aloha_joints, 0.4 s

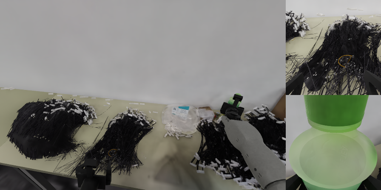R joints -30 -26 16 60 -40 -11 -33, 824 -503 121, 80 -52 -30, -54 -84 1, 63. L joints -31 7 2 -127 2 23 0, 454 249 129, 96 -2 -29, -4 -100 -8, 87. Torso joints -310. Base. Camera 153 59 729, 79 0 -61, 1 -100 0
[-0.533, 0.127, 0.037, -2.211, 0.042, 0.404, 0.005, 0.96, -0.515, -0.462, 0.282, 1.055, -0.696, -0.189, -0.576, 0.70, -0.310, 0.000, 0.000, 0.000]

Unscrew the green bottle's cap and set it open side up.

[-0.505, 0.276, -0.014, -2.202, -0.091, 0.335, 0.048, 0.96, -0.477, -0.538, 0.259, 1.250, -0.736, -0.316, -0.535, 0.24, -0.310, 0.000, 0.000, 0.000]
